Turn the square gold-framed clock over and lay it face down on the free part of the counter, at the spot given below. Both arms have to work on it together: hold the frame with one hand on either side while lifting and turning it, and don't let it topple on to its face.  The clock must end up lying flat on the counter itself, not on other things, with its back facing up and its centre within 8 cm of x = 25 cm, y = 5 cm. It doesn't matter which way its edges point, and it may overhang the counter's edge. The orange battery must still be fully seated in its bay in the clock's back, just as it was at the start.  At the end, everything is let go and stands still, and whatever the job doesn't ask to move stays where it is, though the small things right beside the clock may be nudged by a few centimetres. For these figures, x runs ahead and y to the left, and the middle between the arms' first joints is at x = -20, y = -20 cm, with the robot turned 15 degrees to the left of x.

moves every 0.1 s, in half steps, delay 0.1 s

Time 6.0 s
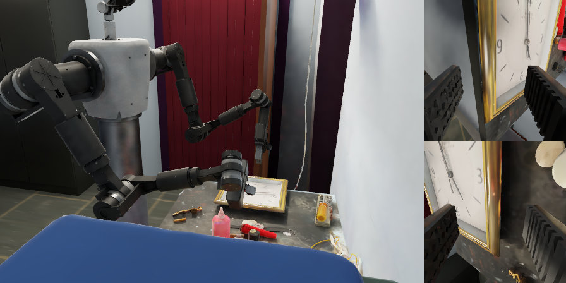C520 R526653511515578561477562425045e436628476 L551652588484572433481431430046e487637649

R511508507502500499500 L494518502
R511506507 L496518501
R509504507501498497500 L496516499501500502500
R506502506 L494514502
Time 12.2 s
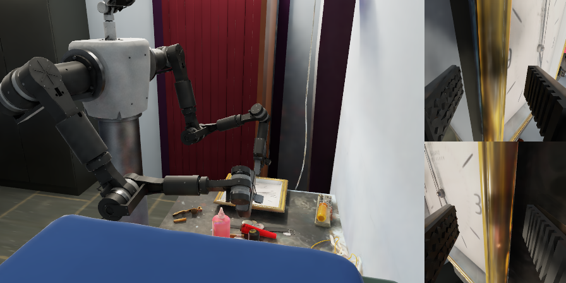C520 R534666521516575564479566428045e438626475 L548666578483569430482428433046e483640654

R499504504e500500487 L499504498
R499504503 L499504496
R501504502 L499504496
R501504502 L499504496
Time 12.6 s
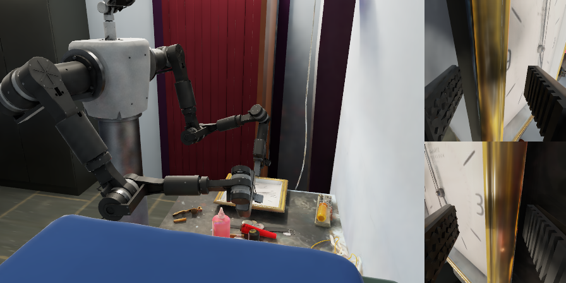C520 R534666522516576563479565427045e438626475 L548666578483569430482428433046e483640655

R501504504 L499502496
R501504504 L499502496
R499502504 L499502496
R501502502 L499502498
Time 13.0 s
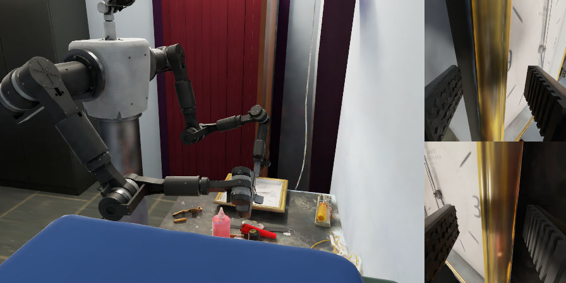C520 R535667522516576563479565427045e438626475 L548667577483569430482428433046e483640655

Le503500509
Le503500509
hold
hold
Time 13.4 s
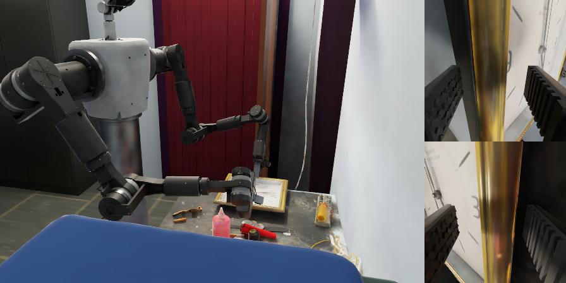C520 R535668522516576563479565427045e438626475 L548667577483569430482428433046e483640656

hold
R500500500502500499462 L500500500500500500461
R501500502502500499462 L500500500500500500461
R500500500500500500479 L500500500500500500478
